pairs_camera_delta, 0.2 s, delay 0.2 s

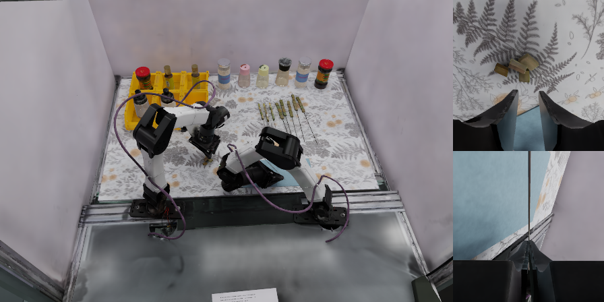R 206 99 1319, 75 -13 65, 35 -75 -56, 1. L -68 11 1388, -17 47 86, 53 -69 49, 24. Camera 1155, 0 -61 -79

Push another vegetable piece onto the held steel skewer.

R: grip=-1 | L: position x=-4 y=+2 z=+2 rotation rx=-0.2 ry=-2.6 rz=+0.7 grip=-1
